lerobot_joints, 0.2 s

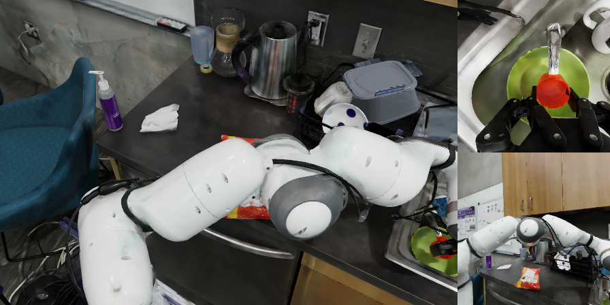R joints -40 59 -20 -64 41 114 67, 524 -554 100, 25 22 -94, 68 -74 1, 53. Camera -189 -351 1014, 58 35 -74, 52 -85 0
{"j1.pos": -39.9, "j2.pos": 58.9, "j3.pos": -19.9, "j4.pos": -63.8, "j5.pos": 40.9, "j6.pos": 114.5, "j7.pos": 66.7, "grip.pos": 59}

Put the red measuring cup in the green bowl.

{"j1.pos": -40.8, "j2.pos": 60.2, "j3.pos": -18.7, "j4.pos": -63.7, "j5.pos": 42.5, "j6.pos": 117.3, "j7.pos": 64.0, "grip.pos": 14}
